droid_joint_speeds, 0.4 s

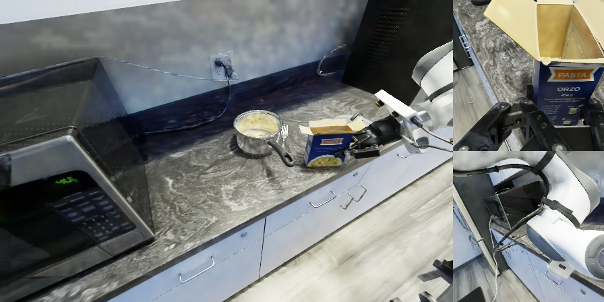R joints -21 21 0 -129 83 118 36, 566 -4 64, 44 78 -45, 85 -52 -6, 46. Camera 326 465 474, 68 -29 -67, -46 -88 -9

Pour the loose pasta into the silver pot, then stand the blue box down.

[0.00, 0.03, 0.00, 0.01, 0.00, 0.01, 0.00, 0.93]
